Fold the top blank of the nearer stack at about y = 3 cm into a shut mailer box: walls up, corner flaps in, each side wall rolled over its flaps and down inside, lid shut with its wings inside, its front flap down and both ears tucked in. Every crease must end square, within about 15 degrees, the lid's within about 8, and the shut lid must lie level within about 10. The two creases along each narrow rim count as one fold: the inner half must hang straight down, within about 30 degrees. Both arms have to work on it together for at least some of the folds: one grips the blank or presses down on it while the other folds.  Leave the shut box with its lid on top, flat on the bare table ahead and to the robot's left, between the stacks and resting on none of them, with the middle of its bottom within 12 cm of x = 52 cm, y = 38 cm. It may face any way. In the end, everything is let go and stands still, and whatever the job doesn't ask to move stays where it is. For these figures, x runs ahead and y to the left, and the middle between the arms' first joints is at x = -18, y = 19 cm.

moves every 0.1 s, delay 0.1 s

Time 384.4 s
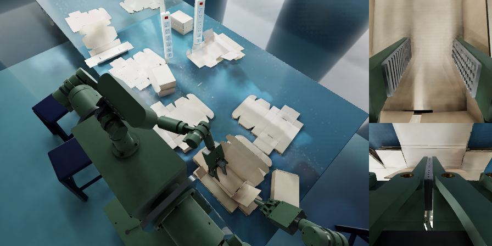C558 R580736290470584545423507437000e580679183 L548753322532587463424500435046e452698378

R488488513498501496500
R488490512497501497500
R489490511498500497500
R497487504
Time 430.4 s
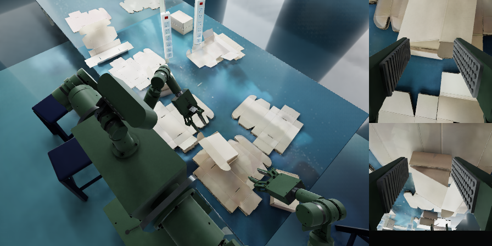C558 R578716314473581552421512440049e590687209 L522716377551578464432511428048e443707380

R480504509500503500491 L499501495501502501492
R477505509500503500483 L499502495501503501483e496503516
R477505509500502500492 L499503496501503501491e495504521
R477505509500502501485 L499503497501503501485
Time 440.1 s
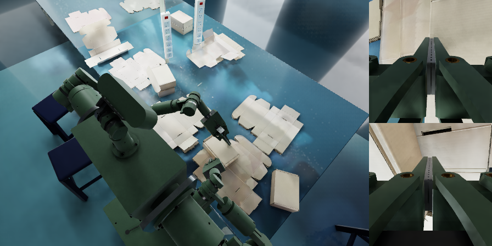C558 R534747343509584553415534461000e569709245 L561739364557575467424531442000e444705392

hold
hold
R510496487501497507500 L491488506
R521492473503495513500 L482475511
R530491467502495513500 L479478515500504498514
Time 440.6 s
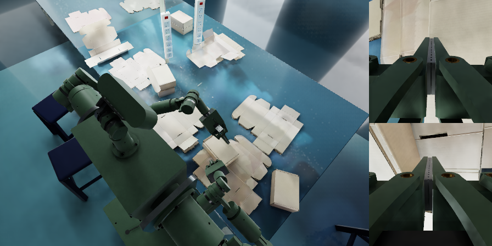C558 R536745339501584555414528458000e572706236 L558736366556576467424531443000e443706393

R529492467502495513500 L477486519500508497509
R530491468502495513500 L475493525501513495524
R529492467501495513500 L474498527502517493516
R529497487501498508500 L472499529502517493528
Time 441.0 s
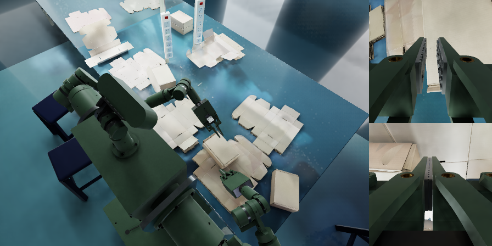C558 R547741325477579557414511450000e581696208 L547731374554573458418537457016e437707402

R526504508 L473499529502517493519
R526505517 L473499530502517493528
R529505520 L473499530502517493519
R531505521 L483501517503516491520
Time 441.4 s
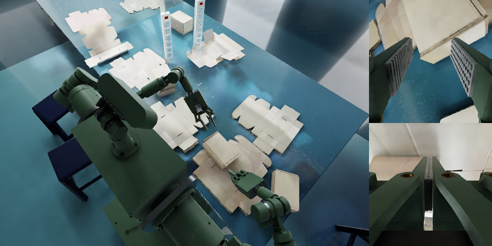C558 R559743327474578557414508449000e584691204 L535731387549568446414547481047e430706415

R530505520 L493503506505514490511
R517503512 L500508494509518486514
R504500503 L507510485512522481510
L508511482513522481515
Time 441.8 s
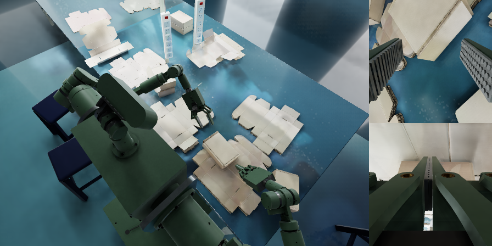C558 R568744333474578557414508450000e587691210 L533733387546565440424564511065e427705421

L508511483513522481511
L508511483512523481515
L507510483512523481510
L504505490507512489507
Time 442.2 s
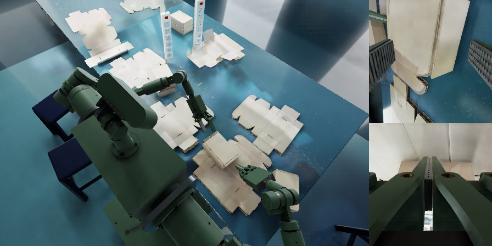C558 R568744333474578557414508450000e587691210 L536738380544563436457577547079e428705421

L501501497
hold
hold
hold
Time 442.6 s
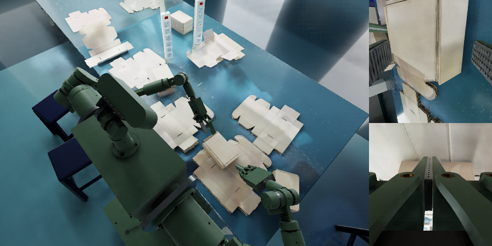C558 R568744333474578557414508449000e587691210 L537739378544563436464578552082e428705420

R498509505 L505511493
R495517509499499499500 L510522486500499500500
R494516507 L508523486
R496511505 L506520488
R495507506 L505513491
